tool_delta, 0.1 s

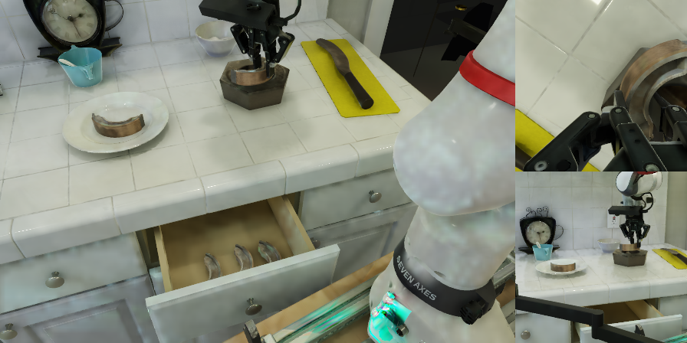R 19 405 744, 8 99 5, -84 4 54, 28. Camera 714, 1 69 73, 100 -1 0

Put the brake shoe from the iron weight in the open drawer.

R589470478501497484472
